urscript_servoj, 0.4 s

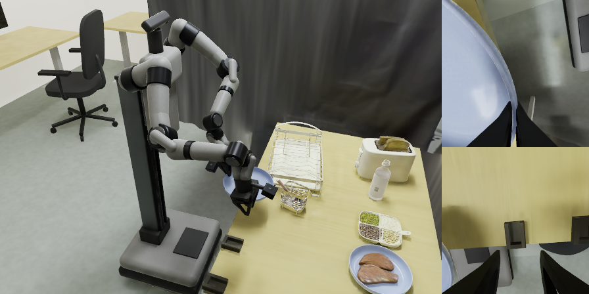R joints -25 38 4 -84 61 89 19, 532 -397 232, 21 -2 -98, -13 -99 -1, 39. L joints -59 -3 -97 -88 20 64 -20, 381 -120 137, 22 -5 -97, -92 33 -22, 3. Torso joints 708. Base. Camera 700 -1243 1076, -25 79 -56, 95 30 0
servoj([-0.4309, 0.6581, 0.0705, -1.4611, 1.0628, 1.5592, 0.3374]) # right
rq_move(144) # right
servoj([-1.0263, -0.0591, -1.6903, -1.5298, 0.3431, 1.1127, -0.3481]) # left
rq_move(246) # left
set_torso([0.708])
set_base([0.000, 0.000, 0.0000])

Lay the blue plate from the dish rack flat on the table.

rq_move(143) # right
servoj([-0.9332, -0.1056, -1.7291, -1.4007, 0.2947, 1.0572, -0.3481]) # left
rq_move(255) # left
